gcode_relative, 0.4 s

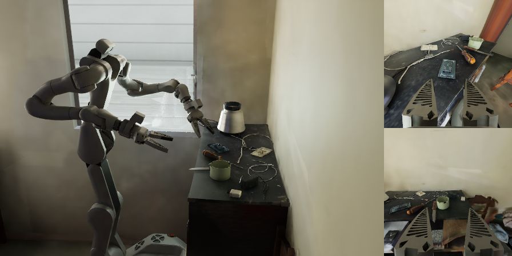R 357 -264 176, 94 -1 -35, -2 -100 -2, 119. L 509 193 59, 52 -58 -63, -72 -69 4, 97. Camera 614 -1771 814, -9 94 -34, 100 10 0

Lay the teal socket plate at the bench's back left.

T1 G91 G1 X0.0 Y0.0 Z0.0 A0.0 B0.0 C0.0 S119.8
T2 G91 G1 X13.7 Y-4.6 Z-6.4 A0.1 B-1.1 C-4.9 S97.0
